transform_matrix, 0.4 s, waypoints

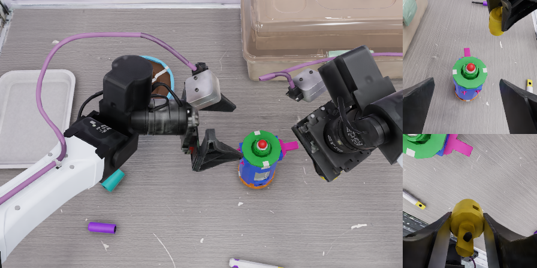R 267 -173 186, 28 18 -94, 60 -80 3, 42. L 312 -12 208, 10 -97 -22, -99 -12 7, 89. Camera 0 8 856, 42 4 -90, 2 -100 -4
right matrix: 0.746 0.604 0.282 0.267 0.576 -0.797 0.184 -0.173 0.336 0.025 -0.942 0.186; gripper: 0.042
left matrix: 0.093 -0.990 0.102 0.312 -0.212 -0.120 -0.970 -0.012 0.973 0.069 -0.221 0.208; gripper: 0.089

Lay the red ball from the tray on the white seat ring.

right matrix: 0.829 0.259 0.496 0.316 0.216 -0.966 0.143 -0.067 0.516 -0.012 -0.856 0.231; gripper: 0.030
left matrix: -0.091 -0.995 -0.028 0.315 -0.013 0.029 -0.999 0.010 0.996 -0.091 -0.016 0.102; gripper: 0.090
